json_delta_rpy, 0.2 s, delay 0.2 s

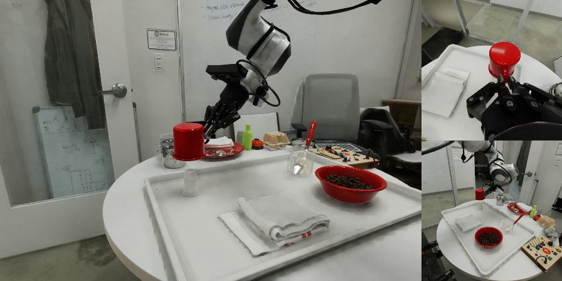R 686 214 170, -10 71 -69, 98 18 4, 13. Camera 128 500 311, 85 -46 -25, -47 -88 -1

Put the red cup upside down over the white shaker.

{"arm": {"position": {"x": 0.3, "y": 1.1, "z": -2.8}, "rotation": {"roll": 0.4, "pitch": -0.1, "yaw": 0.0}, "grip": 0.00}}
